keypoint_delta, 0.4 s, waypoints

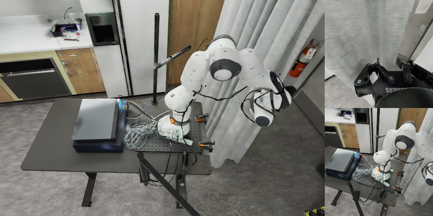R 709 924 828, 55 35 76, 81 0 -58, 64. Camera 1155, 0 77 64, 100 0 0

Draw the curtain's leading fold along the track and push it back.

R501506499509506493499505495
